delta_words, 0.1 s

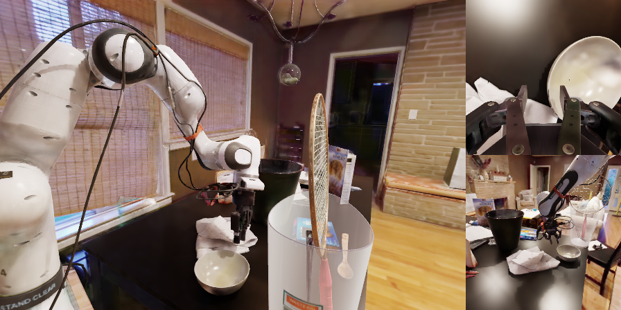R 30 431 695, -10 95 -29, -42 -30 -86, 45. Camera 531, 0 20 98, 100 -2 0

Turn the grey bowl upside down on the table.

R left 7 down 6 near 7 cw 3 tipleft 2 open 1
